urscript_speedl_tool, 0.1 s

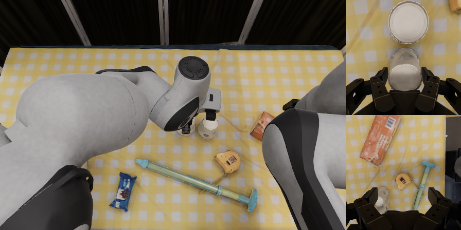R 260 577 159, 0 100 -1, -11 -1 -99, 85. L 46 802 299, 0 100 0, -10 0 -99, 59. Camera 872, 0 93 37, 100 0 0

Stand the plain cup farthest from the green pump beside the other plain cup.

speedl(in_tool([0.000, 0.000, 0.000, 0.00, 0.00, 0.00]), a=5) # right
rq_move(0) # right
speedl(in_tool([0.000, 0.000, 0.000, 0.00, 0.00, 0.00]), a=5) # left
rq_move(1) # left
